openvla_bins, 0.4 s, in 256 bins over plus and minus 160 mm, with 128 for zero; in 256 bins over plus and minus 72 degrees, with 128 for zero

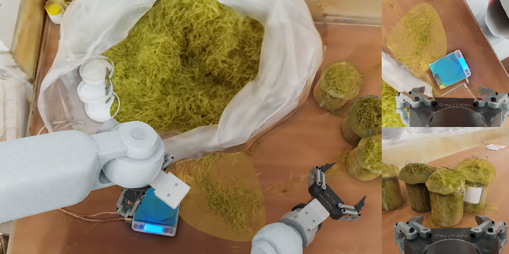R 366 121 1190, 69 -39 62, 62 75 -23, 97. L -85 127 1048, 0 29 96, -58 78 -24, 101. Camera 1250, 0 -29 -96

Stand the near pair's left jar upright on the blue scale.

153 108 140 130 132 130 241 128 128 128 128 128 128 255
